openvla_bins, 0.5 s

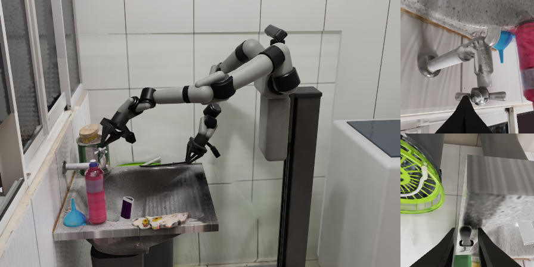R -52 119 1977, -51 84 18, 22 34 -92, 23. L -361 41 1669, -51 81 -27, 72 24 -65, 0. Camera 804, 0 -94 -34

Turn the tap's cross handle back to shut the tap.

129 124 127 128 128 128 68 133 135 126 128 138 132 0
